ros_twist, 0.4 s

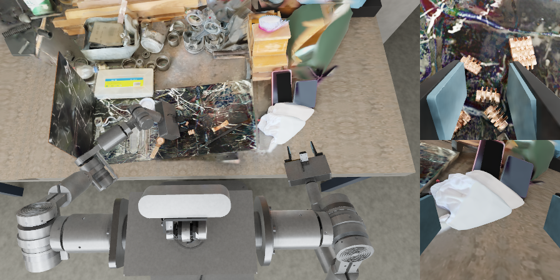R 312 -409 137, 93 1 -37, 13 -95 29, 82. L 463 75 22, 11 -53 -84, -98 -19 -1, 31. Camera -8 -44 1207, 32 0 -95, -2 -100 0

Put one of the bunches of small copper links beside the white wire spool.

right_twist: {linear: {x: 0.000, y: 0.000, z: 0.000}, angular: {x: 0.00, y: 0.00, z: 0.00}}
right_gripper: {position: 0.082}
left_twist: {linear: {x: -0.003, y: 0.000, z: -0.010}, angular: {x: -0.01, y: 0.00, z: -0.01}}
left_gripper: {position: 0.032}
